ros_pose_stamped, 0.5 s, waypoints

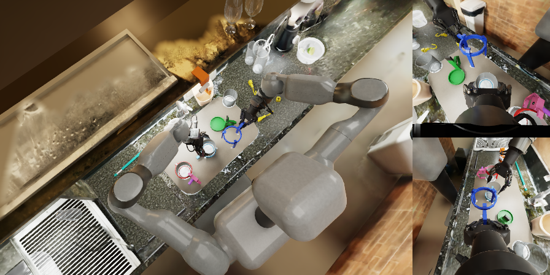R 339 -255 115, -7 49 -87, 99 16 1, 12. L 366 -69 77, -32 -39 -86, -76 65 -1, 86. Camera 132 133 1272, 23 -18 -96, -62 -79 0
right_pose: {position: {x: 0.3393, y: -0.2547, z: 0.1145}, orientation: {x: -0.626, y: -0.737, z: -0.167, w: 0.193}}
right_gripper: {position: 0.0120}
left_pose: {position: {x: 0.3663, y: -0.0688, z: 0.0766}, orientation: {x: 0.404, y: -0.877, z: 0.112, w: 0.236}}
left_gripper: {position: 0.0859}

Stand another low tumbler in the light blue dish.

right_pose: {position: {x: 0.3393, y: -0.2544, z: 0.1146}, orientation: {x: -0.626, y: -0.737, z: -0.168, w: 0.193}}
right_gripper: {position: 0.0000}
left_pose: {position: {x: 0.3670, y: -0.0666, z: 0.0867}, orientation: {x: 0.404, y: -0.877, z: 0.111, w: 0.235}}
left_gripper: {position: 0.0894}
